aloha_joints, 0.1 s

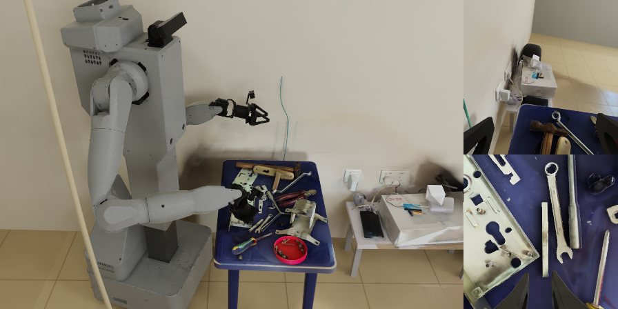R joints -15 -43 37 103 2 -49 53, 498 -150 59, 16 42 -90, 92 -40 -2, 20. L joints -29 -6 8 -138 13 29 -13, 434 308 271, 94 27 -21, 31 -93 19, 89. Camera 860 -1457 1302, -26 78 -56, 95 32 0
[-0.506, -0.101, 0.140, -2.416, 0.222, 0.510, -0.229, 0.99, -0.255, -0.755, 0.644, 1.805, 0.038, -0.862, 0.921, 0.23]

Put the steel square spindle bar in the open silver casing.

[-0.506, -0.101, 0.140, -2.416, 0.222, 0.510, -0.229, 0.99, -0.263, -0.757, 0.645, 1.790, 0.044, -0.845, 0.920, 0.24]
